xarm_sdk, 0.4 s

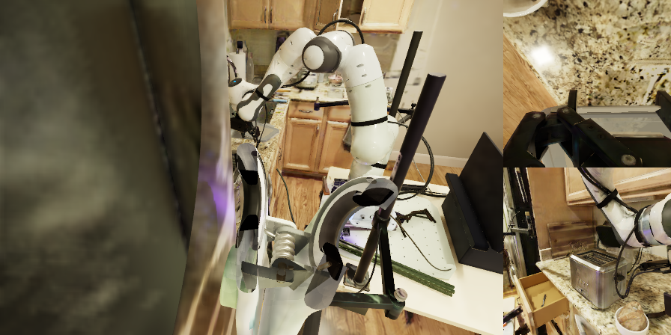R 562 -264 110, -9 -29 -95, 96 -27 -1, 77. Camera 118 853 759, 30 -77 -57, -93 -36 0
arm.set_servo_cartesian([561.8, -263.8, 109.8, -179.7, 17.7, 74.2])
arm.set_gripper_position(746)

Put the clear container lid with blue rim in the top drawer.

arm.set_servo_cartesian([519.2, -198.8, 167.4, -176.8, 15.4, 98.3])
arm.set_gripper_position(361)
